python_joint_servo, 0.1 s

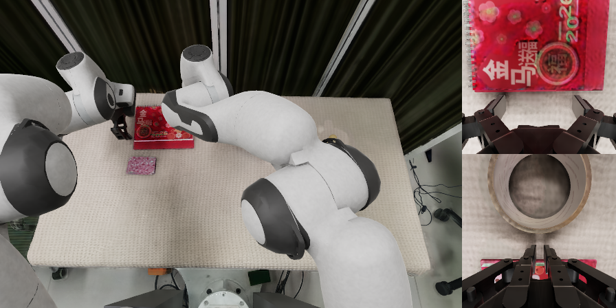R joints 22 54 8 -78 -4 131 68, 645 98 29, -3 4 -100, -99 -10 2, 12. L joints 14 40 -4 -106 -10 144 58, 624 338 15, 0 -15 -99, -99 -10 2, 85. Camera 168 10 878, 39 -3 -92, 3 -100 5
right.servo_j([0.378, 0.935, 0.135, -1.360, -0.074, 2.287, 1.194])
right.gripper.move(0.012)
left.servo_j([0.246, 0.697, -0.071, -1.846, -0.168, 2.507, 1.008])
left.gripper.move(0.085)

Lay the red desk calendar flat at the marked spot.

right.servo_j([0.382, 0.975, 0.133, -1.309, -0.078, 2.291, 1.187])
left.servo_j([0.248, 0.715, -0.069, -1.836, -0.167, 2.532, 1.013])
